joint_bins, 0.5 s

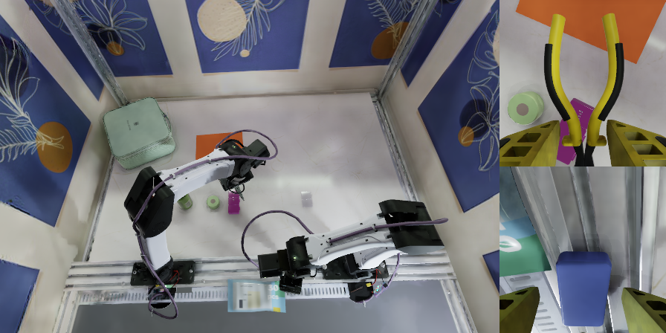R joints 95 81 41 -51 0 17, -15 -103 16, 0 -1 -100, 98 -21 0, 64. L joints -49 106 83 -63 -22 -74, 284 76 90, 32 19 -93, 45 -89 -3, 35. Camera -161 -7 925, 51 2 -86, -2 -100 -4

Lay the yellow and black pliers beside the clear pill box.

128 128 128 128 128 128 179 101 157 151 137 130 140 0
